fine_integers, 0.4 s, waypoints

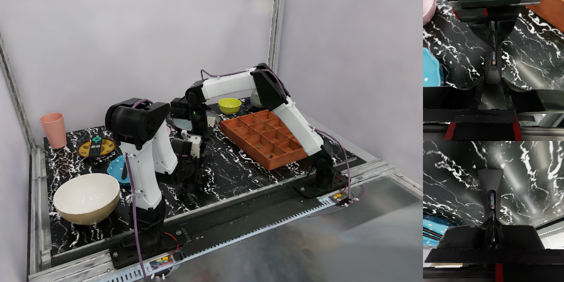R 289 21 46, 5 -11 -99, -65 -76 5, 1. L 230 76 19, 66 -59 -47, -66 -75 1, 44. Camera -633 421 705, 78 -37 -51, -44 -90 0
28882,2141,4559,28596,-10606,1268,141,23005,7558,1947,22627,-8456,13529,4350

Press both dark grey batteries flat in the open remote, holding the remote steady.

28981,2475,5222,28876,-11050,1761,120,22975,7624,1887,22659,-8355,13603,2988
